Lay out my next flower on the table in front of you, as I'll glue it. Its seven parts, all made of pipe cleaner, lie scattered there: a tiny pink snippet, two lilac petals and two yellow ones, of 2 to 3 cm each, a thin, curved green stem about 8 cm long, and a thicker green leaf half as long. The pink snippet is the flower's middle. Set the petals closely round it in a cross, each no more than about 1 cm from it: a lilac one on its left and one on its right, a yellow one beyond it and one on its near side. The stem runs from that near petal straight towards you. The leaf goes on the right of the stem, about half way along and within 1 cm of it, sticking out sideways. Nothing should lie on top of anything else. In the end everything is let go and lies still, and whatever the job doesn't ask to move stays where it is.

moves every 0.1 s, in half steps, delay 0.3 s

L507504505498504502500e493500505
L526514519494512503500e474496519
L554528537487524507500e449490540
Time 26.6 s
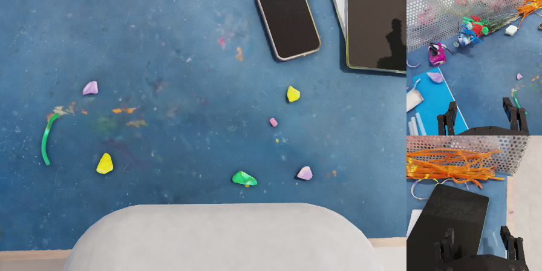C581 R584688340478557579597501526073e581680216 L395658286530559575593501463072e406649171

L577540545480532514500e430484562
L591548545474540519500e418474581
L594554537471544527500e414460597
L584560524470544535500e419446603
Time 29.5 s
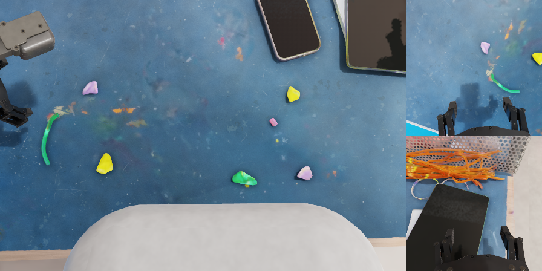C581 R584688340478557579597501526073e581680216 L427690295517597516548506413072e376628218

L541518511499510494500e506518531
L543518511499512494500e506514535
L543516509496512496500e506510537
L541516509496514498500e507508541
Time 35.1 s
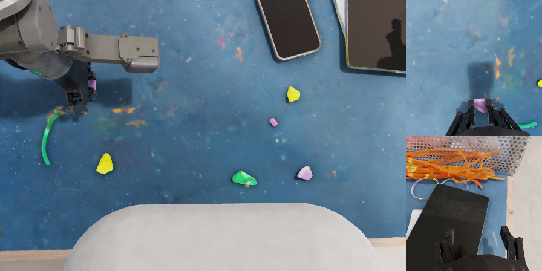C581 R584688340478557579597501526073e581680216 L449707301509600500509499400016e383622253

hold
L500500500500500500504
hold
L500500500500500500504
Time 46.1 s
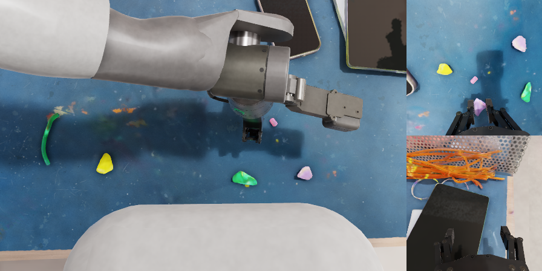C581 R584688340478557579597501526073e581680216 L512707288509600498488499401019e439600290

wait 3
L506510499
L510520497
L511524495
L506524497e526490501
L502524498e526486499
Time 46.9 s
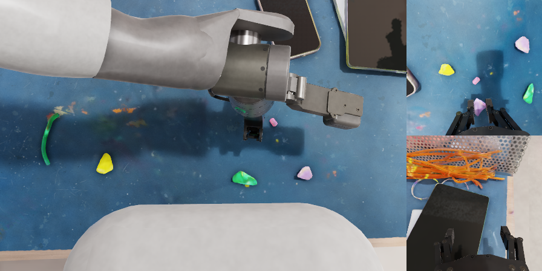C581 R584688340478557579597501526073e581680216 L512708289509600499488500401019e439601290

L496516504
L496512502
L500512500
L500508500502500500514
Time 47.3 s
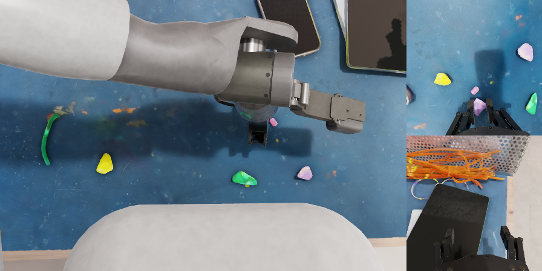C581 R584688340478557579597501526073e581680216 L514712288509600498488499401019e443601291

L500504500502500500506
hold
L499502494
L498502496
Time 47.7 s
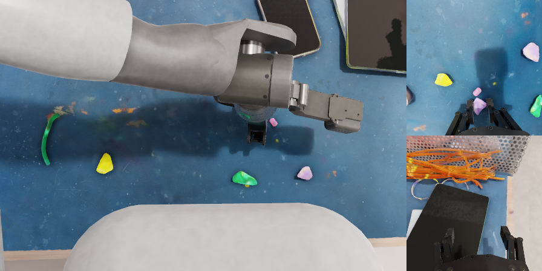C581 R584688340478557579597501526073e581680216 L513714289509600499489501401024e444602291

L499500494
L498500496
L500488498
L500476500
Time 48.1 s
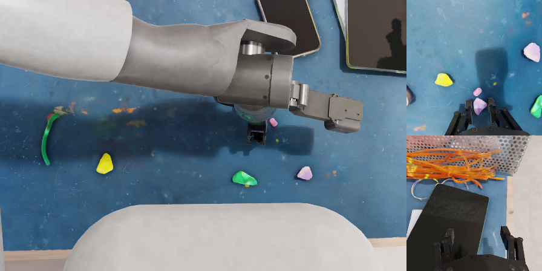C581 R584688340478557579597501526073e581680216 L513714289509600500489501401025e444602291

L502472500
L504472500500500500506e505468493
L506470497500500500506e507466493
L506468499
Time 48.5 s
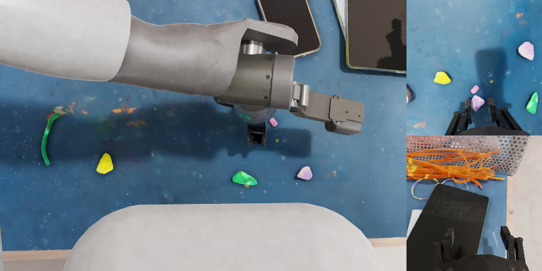C581 R584688340478557579597501526073e581680216 L513711288508600499488500401025e443600290

L504480498
L504490500
hold
hold
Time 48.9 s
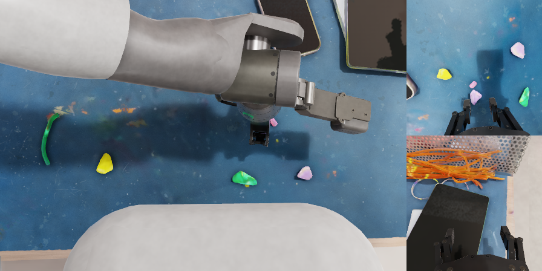C581 R584688340478557579597501526073e581680216 L514706287508600499488500401030e444595289

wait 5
L519504478498506498500e503522506
L563508429497518492500e516570516
L600504389494526485500e528610517
L591496396494520483500e527600511
L547494445495508489500e512552503
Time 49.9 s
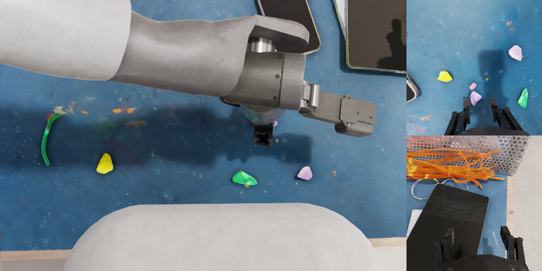C581 R584688340478557579597501526073e581680216 L517706285509600500485501401030e445598290

L512500481
hold
hold
hold
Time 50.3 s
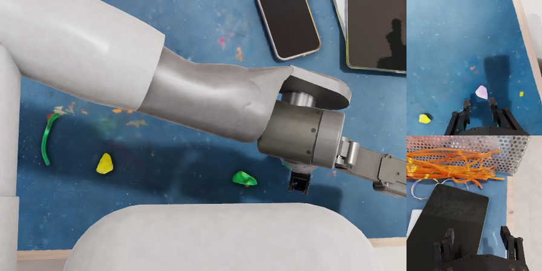C581 R584688340478557579597501526073e581680216 L530705271517598496475500403030e448612292

L504512496
L507522493
L509530491e529484497
L507524493e530472498
L499522506
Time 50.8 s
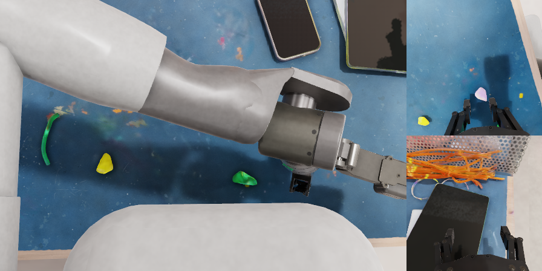C581 R584688340478557579597501526073e581680216 L530706270517598496475500403030e449613292

L499522508
L500518504
L500514500
L500512500e510490499
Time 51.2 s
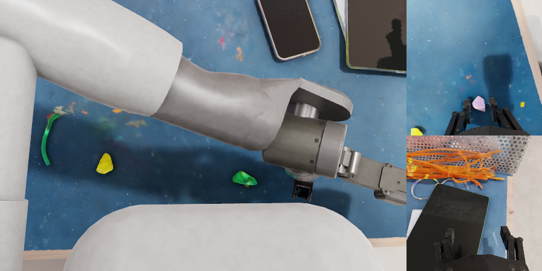C581 R584688340478557579597501526073e581680216 L532711269517598496475500403030e453611291

L500508502500500500494e510488499
L497504506502500502494
L499504506502500500488
L500502504500500500488
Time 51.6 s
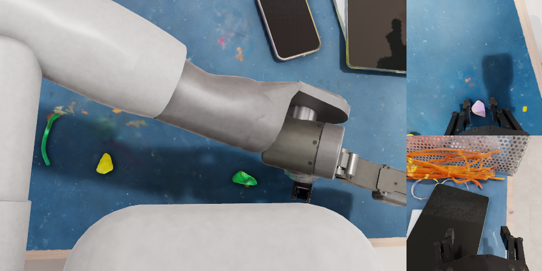C581 R584688340478557579597501526073e581680216 L532713268517598495475500403029e454611291

L500502502500500500488
L500502504500498500490
L500500504500500500491
L500500502500500500494
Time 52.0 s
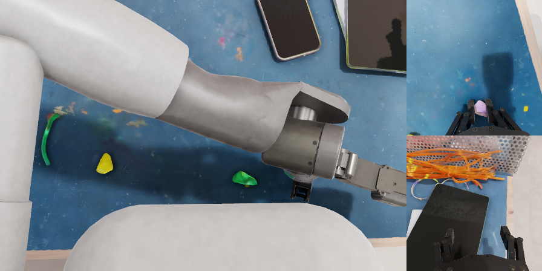C581 R584688340478557579597501526073e581680216 L531714268517598495474500403016e455611291

L500500502500500500494
L500488500500500500504
L500476500
L502476498
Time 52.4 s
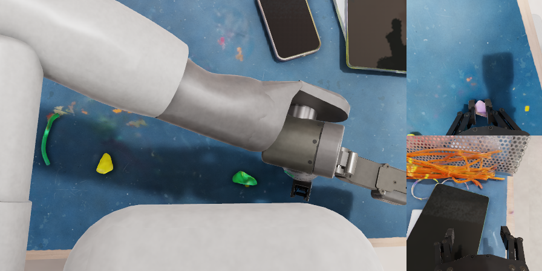C581 R584688340478557579597501526073e581680216 L531714269517598495474500403016e454610291

L500476500
L498472502
L497468506e498464496
L498474504e500464496
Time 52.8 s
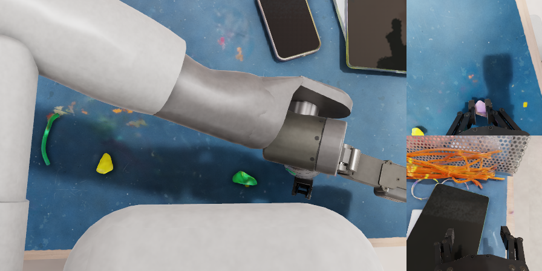C581 R584688340478557579597501526073e581680216 L531711269517598496475500403016e454608291

L498488502
L498498496
L499500494
L499500494
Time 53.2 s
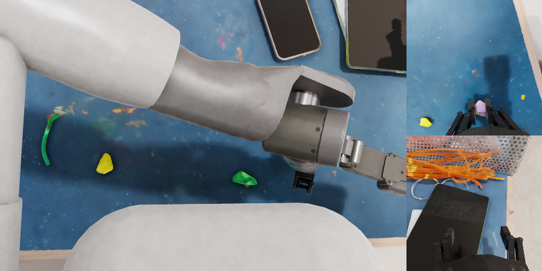C581 R584688340478557579597501526073e581680216 L531706271517598496475500403016e453603291

L499500494
L499500494
hold
hold
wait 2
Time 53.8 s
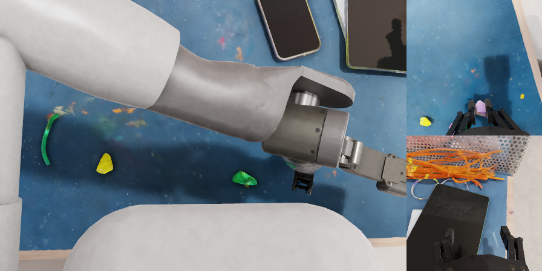C581 R584688340478557579597501526073e581680216 L531705271517598496475500403016e453603291

hold
L501500510e496502502
L498500536e484506502
L490502567500498498500e467510504
L480504584e457512503
L471506579e460512501
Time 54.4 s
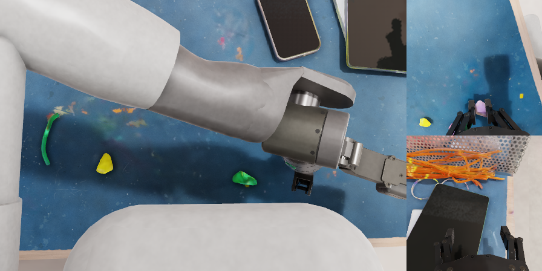C581 R584688340478557579597501526073e581680216 L531705271517598495473500404016e452603291

L473506557500496502500e472510501
L487504527e488508501
L497502508
L502500504
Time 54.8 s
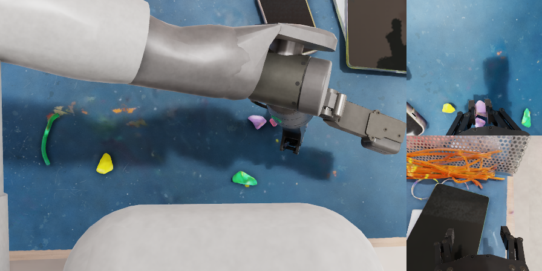C581 R584688340478557579597501526073e581680216 L527706285517598496473500404016e446605291

L501498506
L501500506
hold
hold
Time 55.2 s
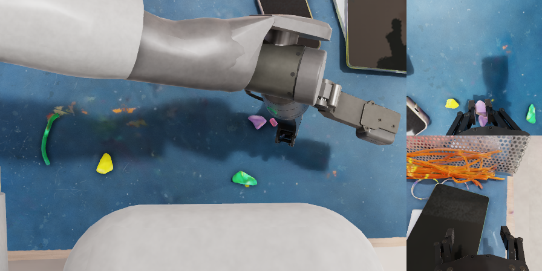C581 R584688340478557579597501526073e581680216 L526707287517598496474500404016e445605291

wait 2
L498510504
L495522507
L493524505
L496524502
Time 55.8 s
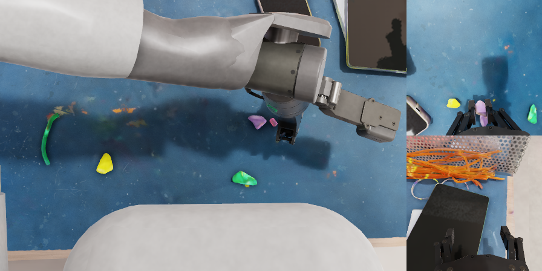C581 R584688340478557579597501526073e581680216 L526707288517598496474500403016e445606291

L498524500
L498520498
L500514498e510498499
L500510498e510496499
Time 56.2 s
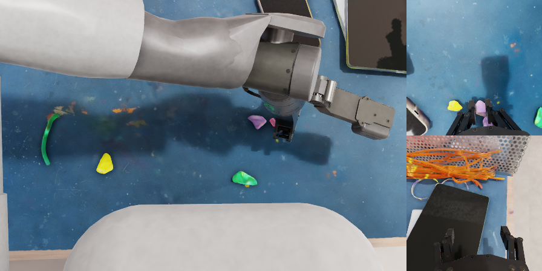C581 R584688340478557579597501526073e581680216 L525711289517598496474500403016e445607291

L498506500500500502514
L500504500500500500508
L500502500500500500505
hold
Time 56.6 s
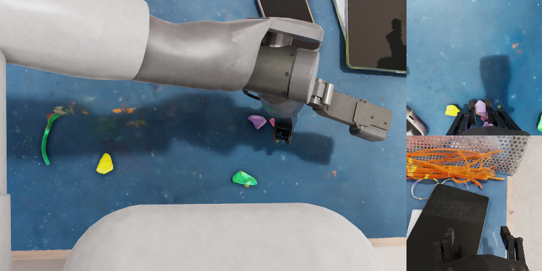C581 R584688340478557579597501526073e581680216 L525713289517598495475500403017e446608292

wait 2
L498490498
L500476498
L502470498
L502470502500500500506
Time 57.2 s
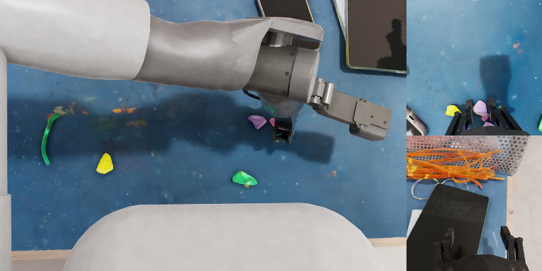C581 R584688340478557579597501526073e581680216 L525713289517598495475500403024e446608291

L502470504500500500507
L503468506502502498505
L502478504
L502490500e504484498
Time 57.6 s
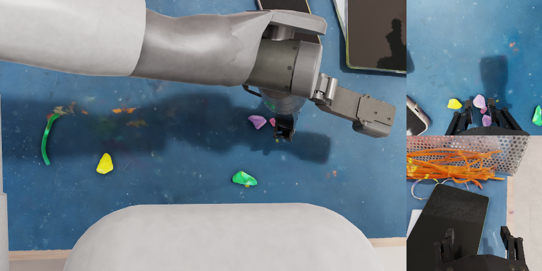C581 R584688340478557579597501526073e581680216 L525708289516599495475499403027e445605291

Le506488499
hold
hold
hold
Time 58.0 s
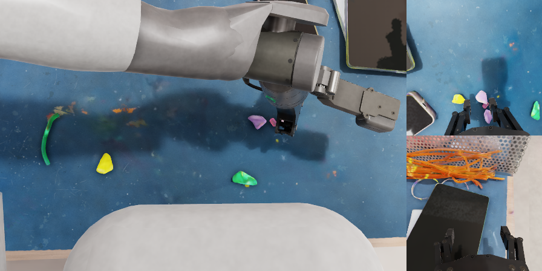C581 R584688340478557579597501526073e581680216 L525705290517598496475500403030e445602291

hold
hold
hold
hold
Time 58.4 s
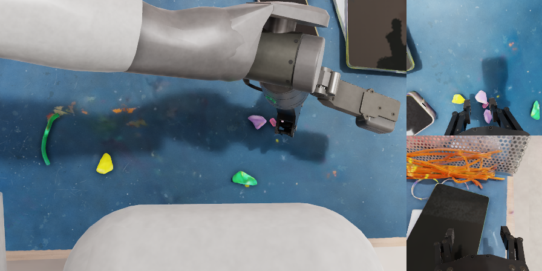C581 R584688340478557579597501526073e581680216 L525705290517598496474500403030e445602291

L502500500e502500500
L512498499498506496500e502504500
L526496499497512492500e502508502
L538494500497518488500e502514502
L545490497500524486500e504516502
L545490493500530484500e504520502
L541490493500536486500e504522502
L531492494499540490500e504524502
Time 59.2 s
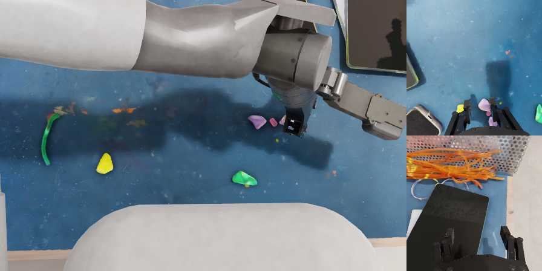C581 R584688340478557579597501526073e581680216 L531704289523597493463502407030e446603291

L521494496503542494500e506526503
L506498503504542498500e504526502
L493502507506542503500e504526502
L482506516509540509500e504524500
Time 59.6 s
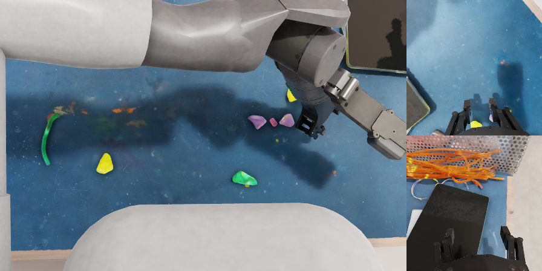C581 R584688340478557579597501526073e581680216 L537703287527595486439506421030e447607291

L473508521511538513500e506524501
L469508527511534513500e504522500
L466508532511528513500e502518500
L470506531511522513500e502516500
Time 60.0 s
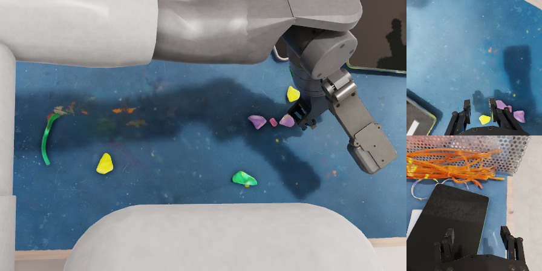C581 R584688340478557579597501526073e581680216 L534703289518597485417507445030e447611292

L477504525509514511500e502512500
L488502515503508506500e502508500
L495500507e500504500
L502500504
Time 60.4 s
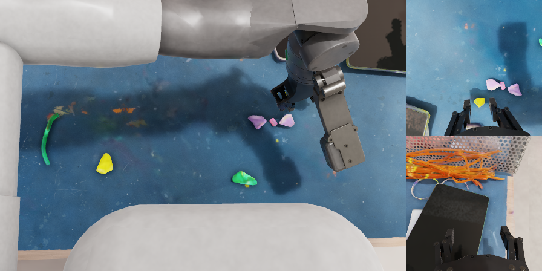C581 R584688340478557579597501526073e581680216 L527705295505599491407501463030e448615292

hold
hold
hold
hold
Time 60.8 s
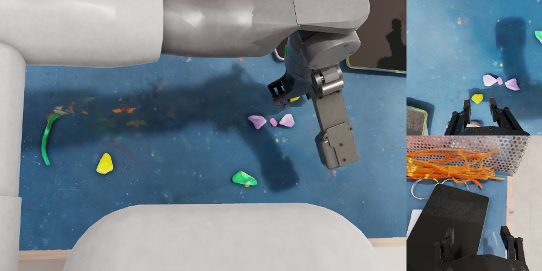C581 R584688340478557579597501526073e581680216 L526705296503600492406500466030e448615292

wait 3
L500512504
L499524506
L497530506
L498524504e512484499
L498522502e514480500
